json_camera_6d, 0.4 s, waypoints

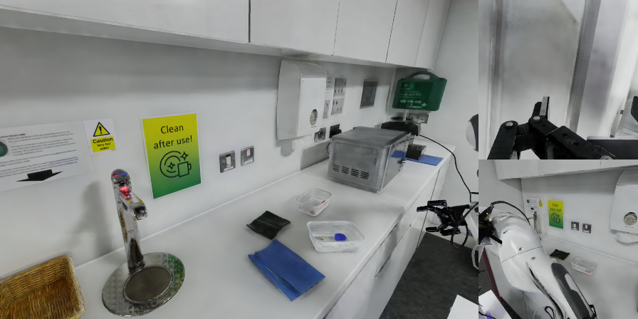R 757 252 959, -65 31 69, -45 -89 -2, 87. Camera 539, 0 -95 -32
{"arm": {"position": [0.757, 0.252, 0.959], "rotation": [-0.612, 0.319, -0.724, -0.447, -0.894, -0.017], "gripper": 0.087}}

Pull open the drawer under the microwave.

{"arm": {"position": [0.749, 0.307, 0.987], "rotation": [-0.714, 0.241, -0.658, -0.311, -0.950, -0.010], "gripper": 0.087}}
